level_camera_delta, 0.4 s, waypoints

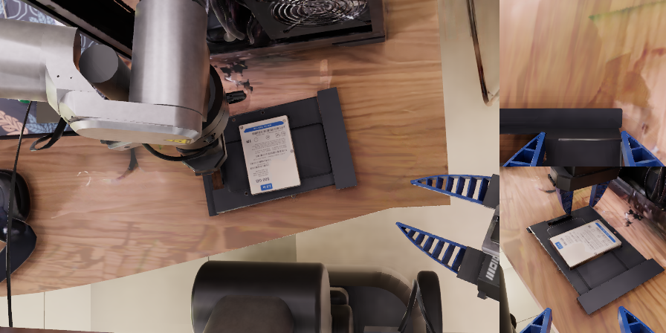R 29 573 4, -87 39 31, 34 0 94, 44. L -250 674 105, -23 97 -5, -20 0 98, 49. Camera 697, -27 96 9, 96 27 0

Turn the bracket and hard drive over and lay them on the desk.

R494504500510495496499 L500500498500500500458
